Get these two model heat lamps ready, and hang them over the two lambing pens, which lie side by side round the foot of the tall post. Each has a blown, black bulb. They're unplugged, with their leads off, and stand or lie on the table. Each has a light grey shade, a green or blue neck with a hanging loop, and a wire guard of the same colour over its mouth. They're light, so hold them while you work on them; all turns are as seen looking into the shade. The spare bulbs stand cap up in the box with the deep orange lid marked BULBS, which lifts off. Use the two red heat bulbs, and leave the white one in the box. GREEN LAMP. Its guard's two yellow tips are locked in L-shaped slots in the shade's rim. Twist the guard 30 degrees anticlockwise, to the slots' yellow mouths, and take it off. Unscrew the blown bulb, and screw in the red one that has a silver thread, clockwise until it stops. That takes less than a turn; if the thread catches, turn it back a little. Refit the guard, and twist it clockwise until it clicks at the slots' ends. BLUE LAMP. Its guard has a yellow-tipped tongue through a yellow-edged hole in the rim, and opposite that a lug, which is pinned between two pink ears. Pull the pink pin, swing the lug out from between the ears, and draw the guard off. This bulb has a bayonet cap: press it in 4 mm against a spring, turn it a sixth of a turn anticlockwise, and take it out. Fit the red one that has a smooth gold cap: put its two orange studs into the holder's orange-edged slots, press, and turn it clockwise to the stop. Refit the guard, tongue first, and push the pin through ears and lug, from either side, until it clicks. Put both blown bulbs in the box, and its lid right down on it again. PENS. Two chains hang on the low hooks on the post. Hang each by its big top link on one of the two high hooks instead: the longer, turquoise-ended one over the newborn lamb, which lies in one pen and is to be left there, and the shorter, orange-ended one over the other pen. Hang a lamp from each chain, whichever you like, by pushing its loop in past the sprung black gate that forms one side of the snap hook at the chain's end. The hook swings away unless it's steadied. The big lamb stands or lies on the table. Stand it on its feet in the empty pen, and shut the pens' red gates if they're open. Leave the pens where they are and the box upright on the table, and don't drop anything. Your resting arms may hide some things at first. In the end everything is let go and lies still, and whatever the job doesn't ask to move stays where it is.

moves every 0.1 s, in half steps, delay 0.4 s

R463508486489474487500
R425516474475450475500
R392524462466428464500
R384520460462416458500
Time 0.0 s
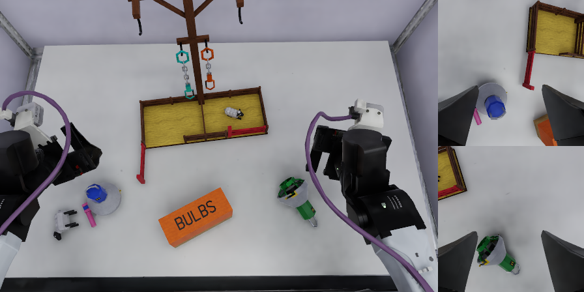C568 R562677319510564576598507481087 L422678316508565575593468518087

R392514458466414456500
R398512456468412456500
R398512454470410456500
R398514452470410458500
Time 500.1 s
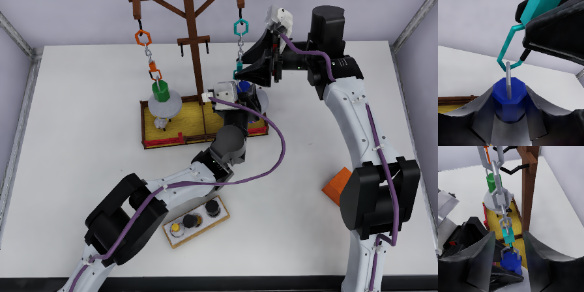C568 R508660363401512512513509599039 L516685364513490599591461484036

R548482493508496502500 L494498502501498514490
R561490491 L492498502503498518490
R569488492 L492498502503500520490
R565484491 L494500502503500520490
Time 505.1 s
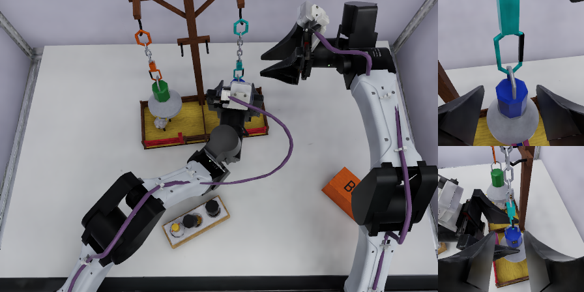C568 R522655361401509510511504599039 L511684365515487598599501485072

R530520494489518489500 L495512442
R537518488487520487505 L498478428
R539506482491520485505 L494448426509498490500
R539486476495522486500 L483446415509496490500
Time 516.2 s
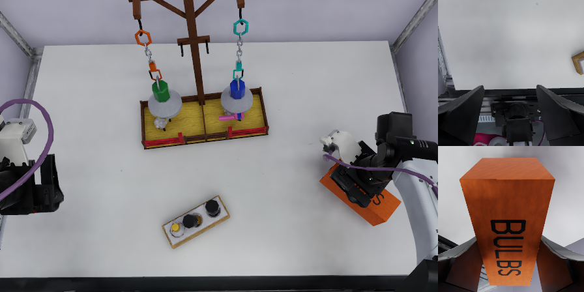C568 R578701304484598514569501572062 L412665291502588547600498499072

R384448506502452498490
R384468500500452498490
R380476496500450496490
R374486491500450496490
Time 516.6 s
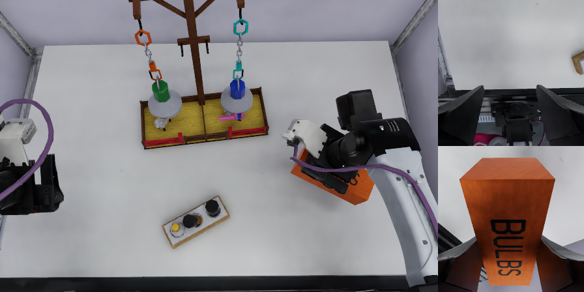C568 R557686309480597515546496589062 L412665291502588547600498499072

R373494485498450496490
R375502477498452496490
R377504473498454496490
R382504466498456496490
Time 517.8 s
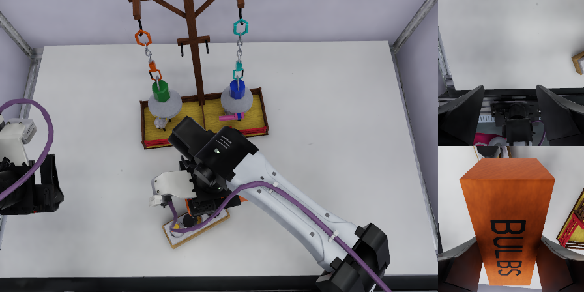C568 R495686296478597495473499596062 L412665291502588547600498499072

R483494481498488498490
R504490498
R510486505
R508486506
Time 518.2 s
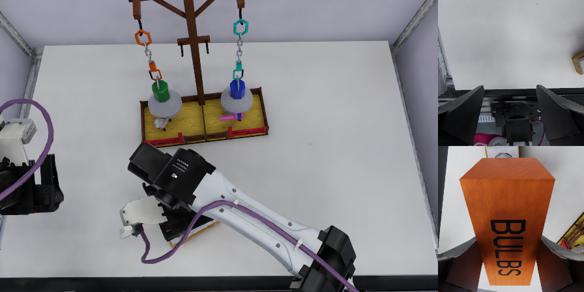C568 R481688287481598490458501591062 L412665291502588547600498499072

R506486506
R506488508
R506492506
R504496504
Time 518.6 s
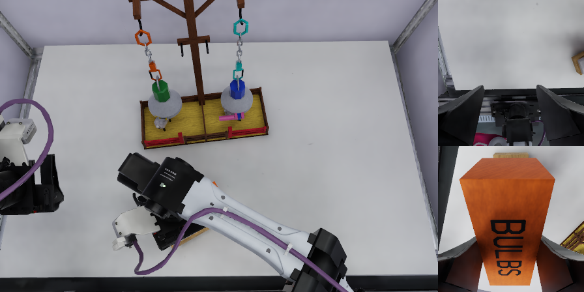C568 R479688284483598488455502589062 L412665291502588547600498499072

hold
hold
hold
hold
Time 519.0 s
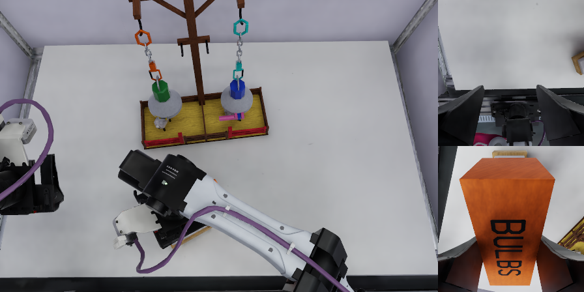C568 R479687285482598489454502589062 L412665291502588547600498499072

hold
R496508506502500502490
R493516512504500504490
R493528510
R496538508
R498542506
R496538508504502504490
R496534506504502506490
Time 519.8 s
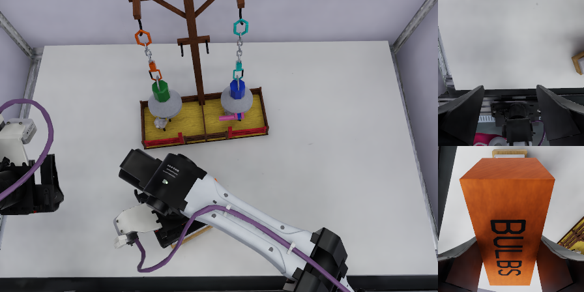C568 R479687285482598489454502589062 L412665291502588547600498499072

R496528506506502506490
R496516506506502508490
R498508506506502508490
R498504506506502508490
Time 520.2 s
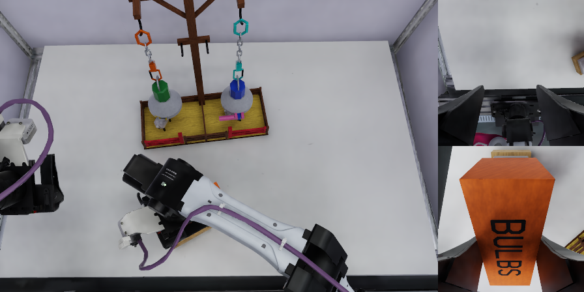C568 R480695285485598487454504589062 L412665291502588547600498499072

R500502504504502506490
R500498502504502506490
R502498502504502506490
R506504500502502504490
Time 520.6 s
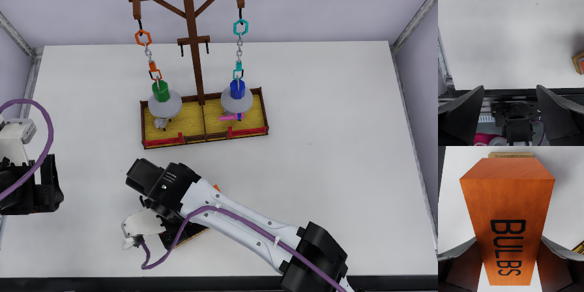C568 R480701285485598487454504589062 L412665291502588547600498499072

R506500500
R504494500
R502490502504500504490
R504490500
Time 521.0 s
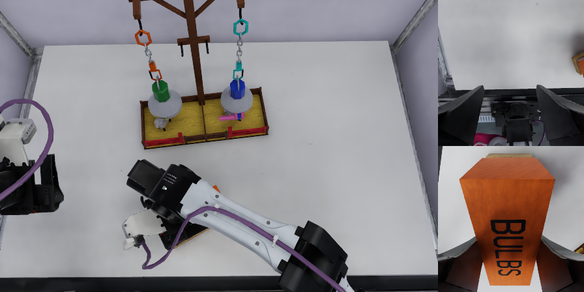C568 R480702285485598487454504589062 L412665291502588547600498499072

R504490500
R504490500
R502488500
R500490502
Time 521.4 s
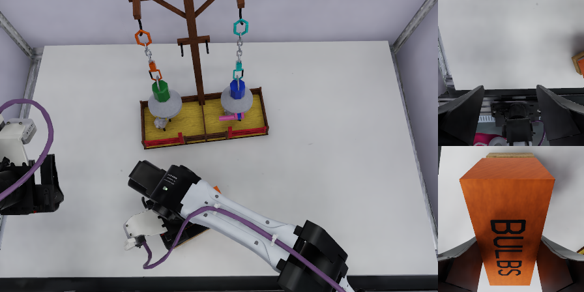C568 R480703285485598487454505589062 L412665291502588547600498499072

R500494502
hold
R502504500
hold
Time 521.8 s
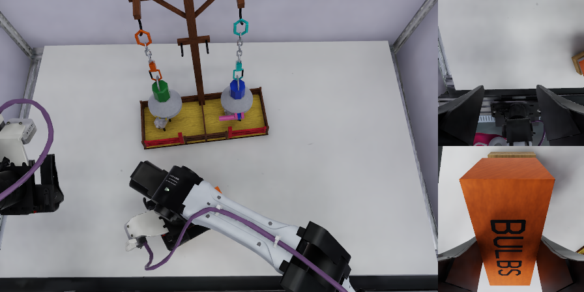C568 R480703285484598488454504589062 L412665291502588547600498499072

hold
hold
R500508502
R500512502
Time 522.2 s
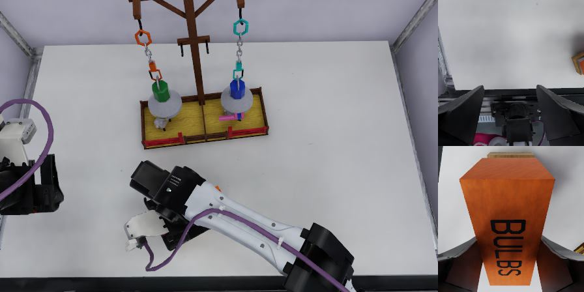C568 R480702285483598488454502589062 L412665291502588547600498499072

R500518502
R502522502
R502518502
R500512504
R500514504
R500518504
R502520502
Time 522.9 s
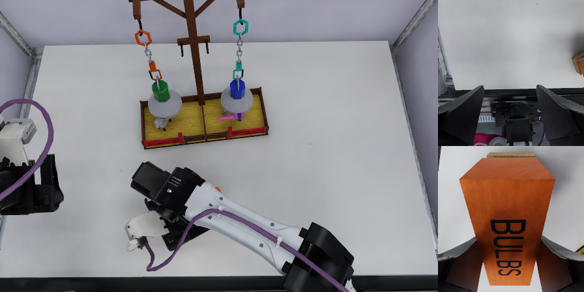C568 R480704285483598488454502589062 L412665291502588547600498499072

R500522502
R500522502
R500520502
R500518502
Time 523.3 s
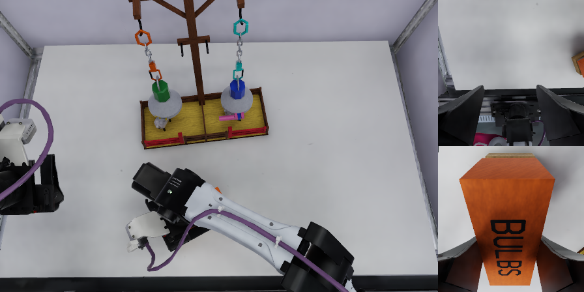C568 R480705285483598489454502589062 L412665291502588547600498499072

R500514502
R500512502
R502510502
R502512500
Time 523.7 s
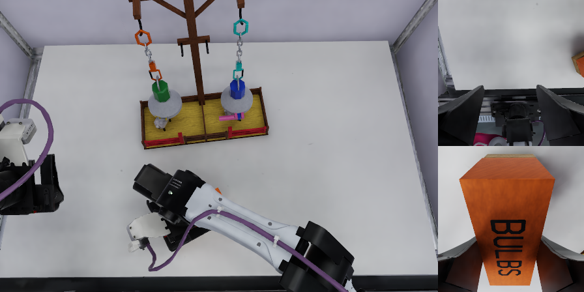C568 R480707285482598489454502589062 L412665291502588547600498499072

R502510502
R502510500
R502510500
R502510500
R502510500
R502508500
R502508500
R502504500
R502504500
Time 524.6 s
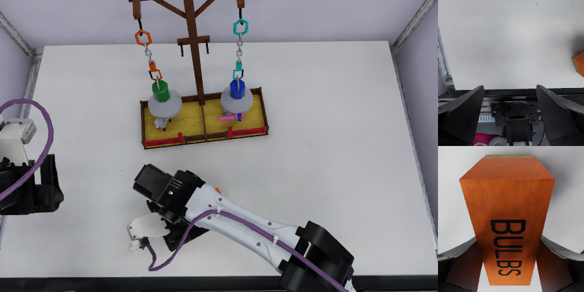C568 R480707285482598489454501589062 L412665291502588547600498499072

R502504500500502500526
R502504500500502500526
R502504500500502500524
hold
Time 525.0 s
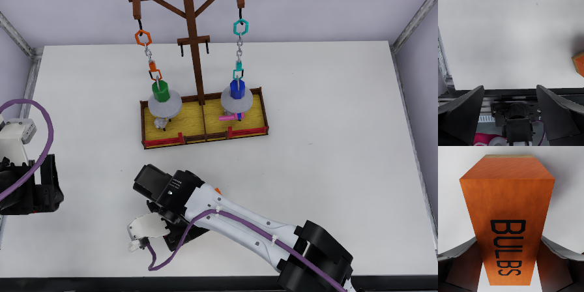C568 R480708285483598489454502589062 L412665291502588547600498499072

R496494500
R496494498
R498494498
R502484496498500500500
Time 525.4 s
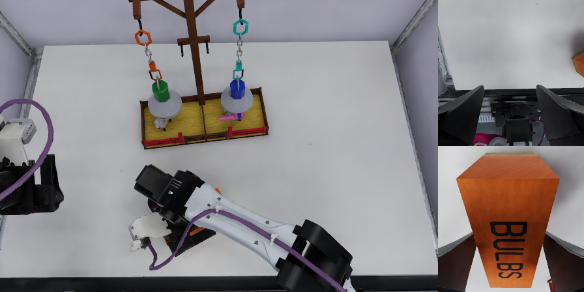C568 R481709286483598489454502589086 L412665291502588547600498499072

R504472494
R506460494498500498500
R504450496
R502438496
R506436494498500498500
R504426496500500500500
R498416500502500502500
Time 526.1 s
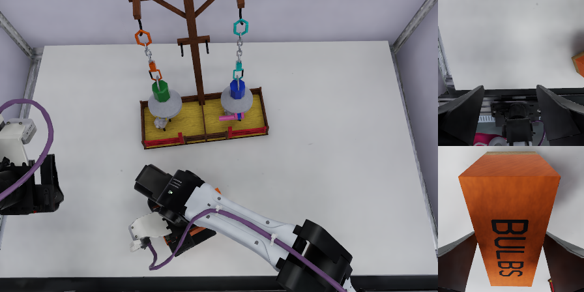C568 R481708285484598488454503589086 L412665291502588547600498499072

R514402509508508508500
R531390514511514515500
R555388517513522517500
R567372522517528523500
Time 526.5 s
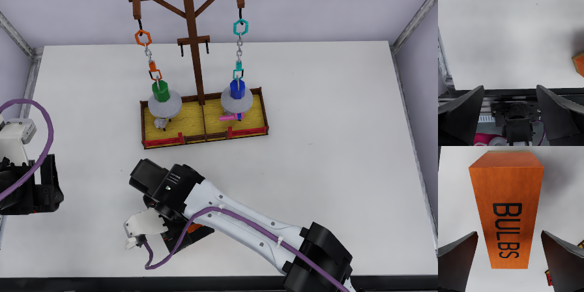C568 R480700286483598489454502589086 L412665291502588547600498499072

R579380522517534523500
R585398521515538519500
R593424523511544515500
R597438527507548512500
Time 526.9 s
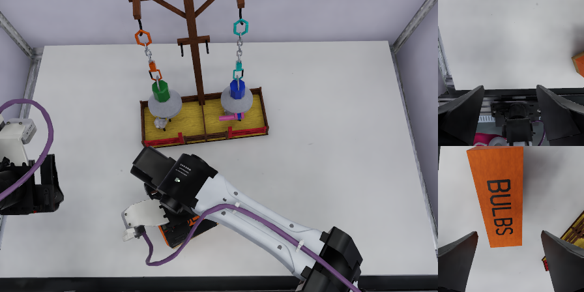C568 R482688290476597495460495591086 L412665291502588547600498499072

R601448527507554514500
R603450528507558516500
R605456522507560516500
R603456522509562517500
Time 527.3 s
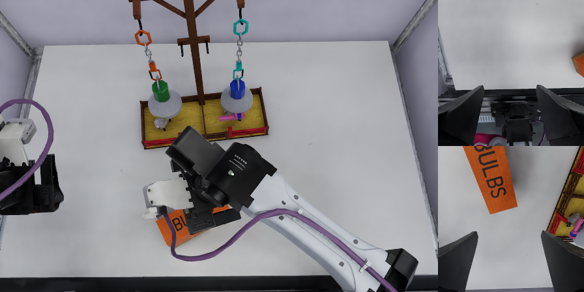C568 R495674294468594507478485596086 L412665291502588547600498499072

R601464517507562516500
R599468515507564514500
R598474509505564514500
R594474505505566514500
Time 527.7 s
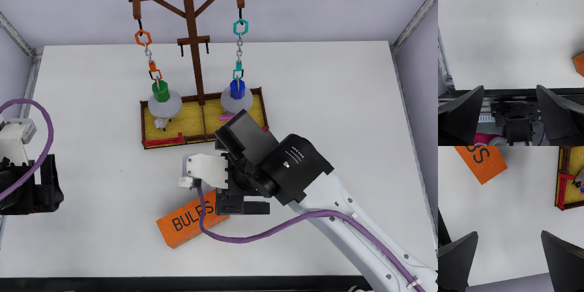C568 R513669299467593518507484598086 L412665291502588547600498499072

R594478499505568516500
R592478495507568516500
R593482491507572516500
R591484489507572516500
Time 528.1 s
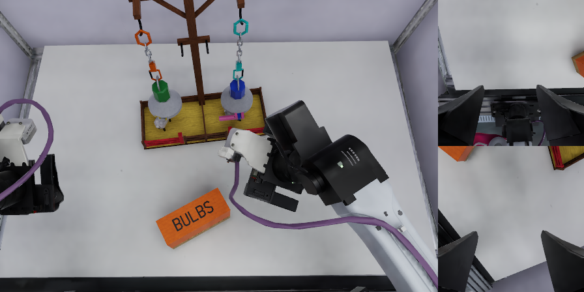C568 R530666302471591528539484591086 L412665291502588547600498499072

R587486487507576516500
R587488487505578518500
R583492482507580518500
R583492480507582518500
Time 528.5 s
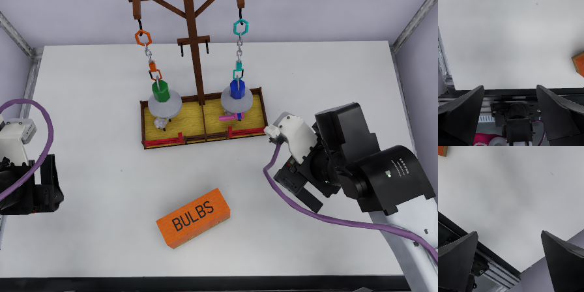C568 R546665301477590537568488572086 L412665291502588547600498499072

R579496476507582518500
R579494476507584518500
R553494485507560512500
R526494493508536508500
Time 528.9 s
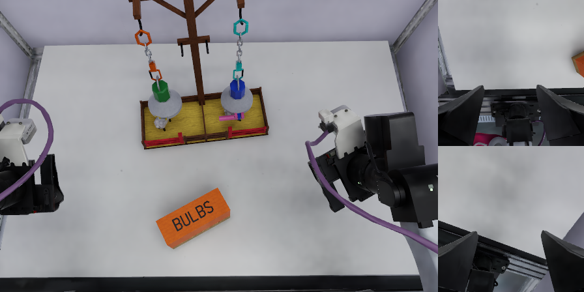C568 R561665298487589544592494540086 L412665291502588547600498499072

R504492502508514504500
R498492504508506502500
R498490506508504500500
R498490506508502500500
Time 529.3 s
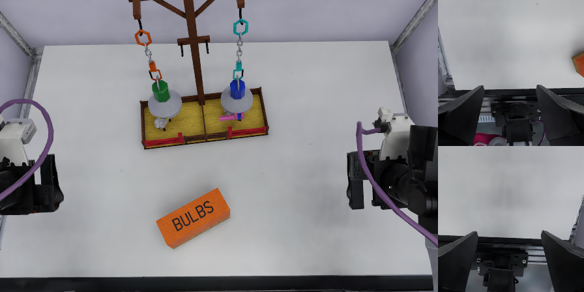C568 R573666295498588547600501503086 L412665291502588547600498499072

R500490506508502500500
R500492506
R500496504
hold
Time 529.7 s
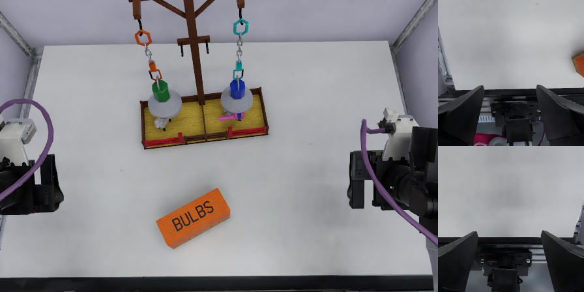C568 R574666294499589546600502499086 L412665291502588547600498499072

hold
hold
hold
hold
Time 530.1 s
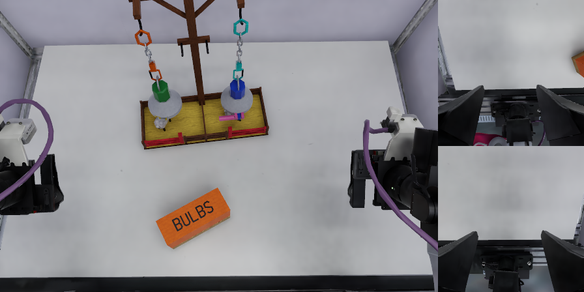C568 R573664295499587550600502498086 L412665291502588547600498499072

hold
hold
hold
hold
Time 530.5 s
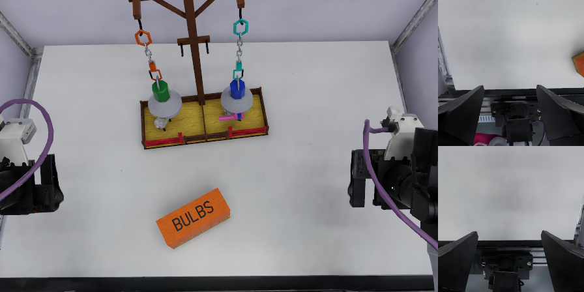C568 R573664295499587550600502498086 L412665291502588547600498499072

hold
hold
hold
hold
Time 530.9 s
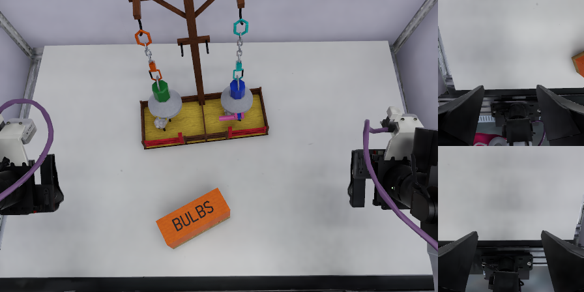C568 R573664295499587550600502498086 L412665291502588547600498499072

hold
hold
hold
hold
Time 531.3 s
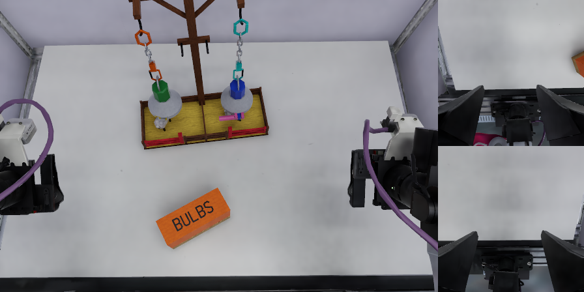C568 R573664295499587550600502498086 L412665291502588547600498499072

done
